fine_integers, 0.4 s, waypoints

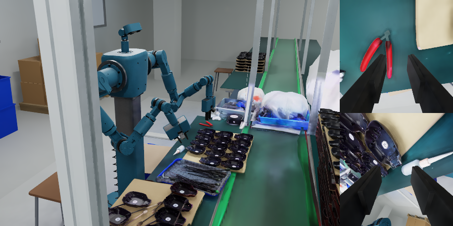R 344 32 117, 18 53 -83, -74 -49 -47, 38. L 379 534 77, 0 2 -100, -24 -97 -1, 27. Camera 850 -1618 913, -32 88 -34, 94 34 0
34431,3153,11658,-22977,11124,950,3765,37929,53352,7678,-31033,3800,15,2683

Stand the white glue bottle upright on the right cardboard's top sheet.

32450,4916,9860,-20232,18609,2891,4508,38304,52887,7776,-31029,3864,-7,2654
